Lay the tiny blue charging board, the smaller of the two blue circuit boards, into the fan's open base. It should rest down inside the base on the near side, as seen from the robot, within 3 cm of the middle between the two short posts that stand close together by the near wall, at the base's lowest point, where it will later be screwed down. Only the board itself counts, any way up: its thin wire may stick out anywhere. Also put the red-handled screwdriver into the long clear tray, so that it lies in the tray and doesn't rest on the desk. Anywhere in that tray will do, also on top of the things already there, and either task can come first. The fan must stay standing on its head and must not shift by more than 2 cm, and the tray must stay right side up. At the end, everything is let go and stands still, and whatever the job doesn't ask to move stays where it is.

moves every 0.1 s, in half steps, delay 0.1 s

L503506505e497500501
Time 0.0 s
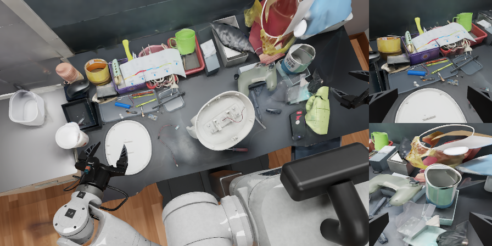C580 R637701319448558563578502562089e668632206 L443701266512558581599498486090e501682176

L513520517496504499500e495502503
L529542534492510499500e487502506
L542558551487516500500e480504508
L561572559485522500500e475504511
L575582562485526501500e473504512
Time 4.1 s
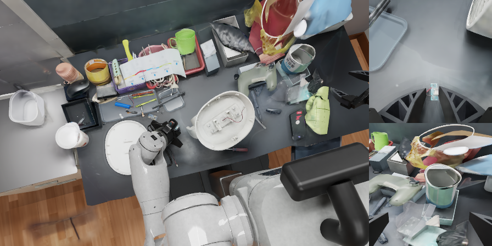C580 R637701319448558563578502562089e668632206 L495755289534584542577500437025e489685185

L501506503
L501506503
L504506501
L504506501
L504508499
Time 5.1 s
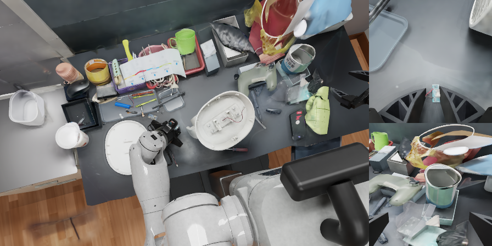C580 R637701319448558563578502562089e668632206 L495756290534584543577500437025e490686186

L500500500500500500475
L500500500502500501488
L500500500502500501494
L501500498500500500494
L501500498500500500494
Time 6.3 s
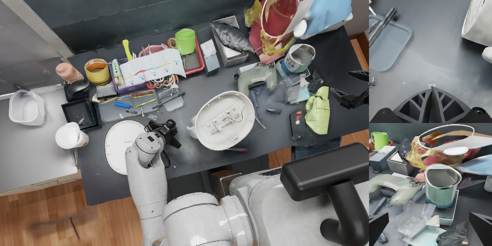C580 R637701319448558563578502562089e668632206 L493745287535584543577500437007e488683182

L489462490
L495488496
hold
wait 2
L503488509502504501494e489500507
L516462537510514501494e467500523
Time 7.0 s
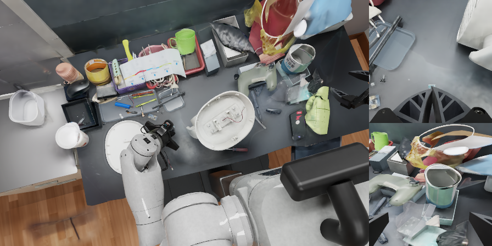C580 R637701319448558563578502562089e668632206 L491740286534584543577501436007e485681181

L534424570520528502494e439498546
L547392589527540507494e412490566
L557370585530550512494e393474583
L559364563526554517494e383452590
L554372534522556522494e381428590
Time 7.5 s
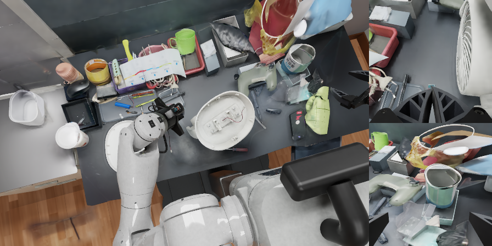C580 R637701319448558563578502562089e668632206 L505714302547577544550518415007e465674195

L539390504514554528494e386404579
L517412478507546530494e399386564
L495430463502538532494e418374541
L477448453498528531494e437374520
L465460451495518528494e457384503
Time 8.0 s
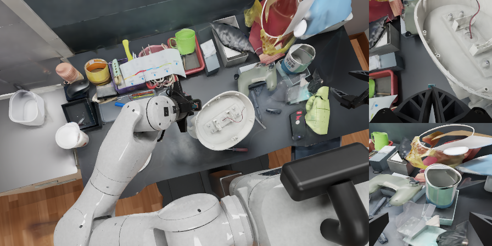C580 R637701319448558563578502562089e668632206 L511695297544584530512528405007e443653209

L460470456495510523494e471402491
L465478466494504517494e485426487
L478486478496502511494e493456489
L490494493e497482497
hold
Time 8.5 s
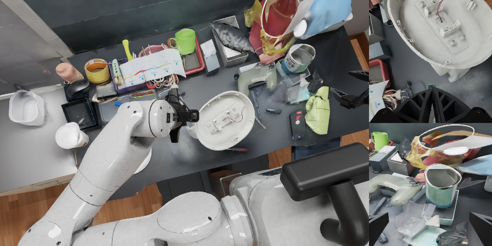C580 R637701319448558563578502562089e668632206 L504690287533591523501524403007e438634207

hold
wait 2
L504500501e499502502
L515502505499502496494e501510509
L535502509501506490494e502522520
L553502513500508485494e502532532
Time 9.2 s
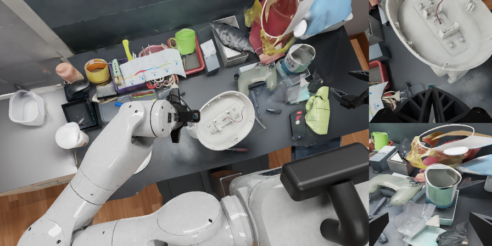C580 R637701319448558563578502562089e668632206 L506690288535591522500524403007e438635209

L570504512499512485494e506540546
L582502512499516485494e508542561
L596502508500522485494e512538575
L604502502499528489494e516532587
L607504494500532494494e523522600
